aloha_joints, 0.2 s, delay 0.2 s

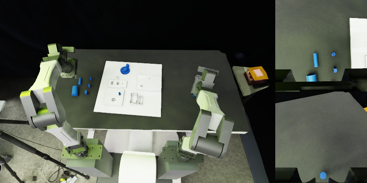R joints -17 77 41 -7 0 0, 329 -350 82, 70 -21 -68, -29 -96 0, 26. L joints 15 93 74 -39 8 12, 371 336 128, 55 1 -83, 1 -100 0, 28. Camera -172 -42 878, 52 3 -85, 3 -100 -1
[0.264, 1.622, 1.298, -0.676, 0.138, 0.216, 0.38, -0.300, 1.338, 0.724, -0.130, -0.001, 0.003, 0.35]

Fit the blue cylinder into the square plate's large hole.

[0.264, 1.622, 1.298, -0.676, 0.138, 0.216, 0.38, -0.318, 1.345, 0.694, -0.129, -0.007, -0.002, 0.35]
